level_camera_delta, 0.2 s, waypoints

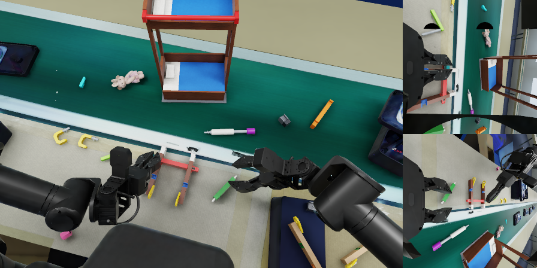R 103 809 212, -62 77 15, 25 0 97, 49. L -153 831 275, 24 69 68, 96 -9 -25, 11. Camera 881, 0 92 39, 100 0 0

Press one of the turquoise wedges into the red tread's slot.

R500500500500500500501 L499504499500500501489
